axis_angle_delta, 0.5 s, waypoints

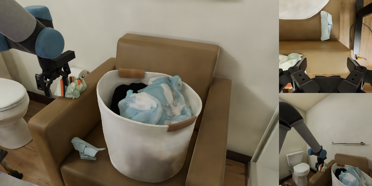R 472 53 47, 0 0 -100, -100 7 0, 85. Camera -34 -466 467, 78 28 -56, 33 -94 0

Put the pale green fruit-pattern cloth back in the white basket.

position: 13.3 5.6 2.5; rotation: -0.07 0.05 -1.00 4.6; gripper: 8.5
